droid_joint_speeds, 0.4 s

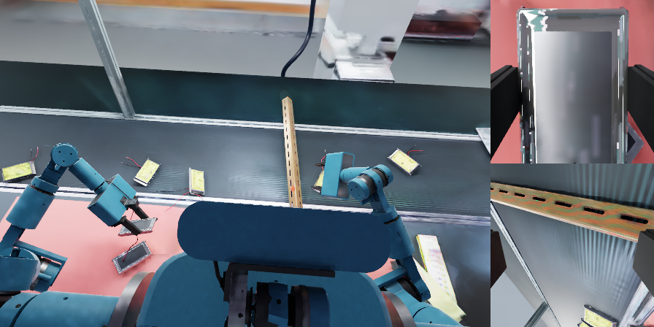R joints 130 -95 62 90 16 -86 -55, 592 -196 123, 55 36 -76, -83 9 -55, 72. L joints -108 -59 105 -108 -80 108 43, 366 374 105, -26 -59 -77, -95 -1 32, 58. Camera -63 23 953, 64 3 -77, 7 -100 2

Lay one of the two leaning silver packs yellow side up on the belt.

[-0.33, -0.31, 0.72, 0.20, 0.26, 0.30, 0.71, 0.00, -0.05, -0.47, 0.00, -0.09, 0.26, -0.35, -1.15, 0.34]
